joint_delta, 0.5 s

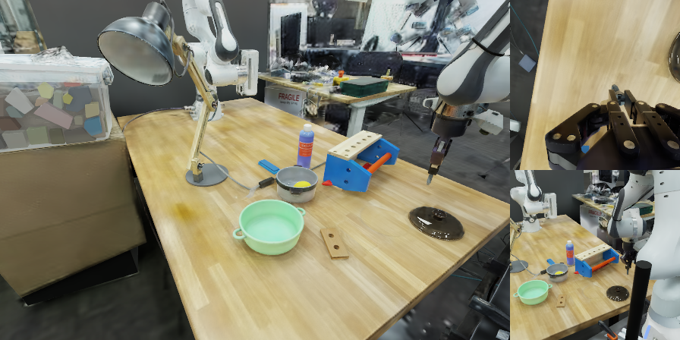R joints -16 19 -10 -140 7 156 -44, 420 -223 78, -4 0 -100, -19 98 0, 17. Camera 228 597 449, 69 -52 -50, -60 -80 0

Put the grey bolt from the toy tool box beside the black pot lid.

R474529526500530545466483
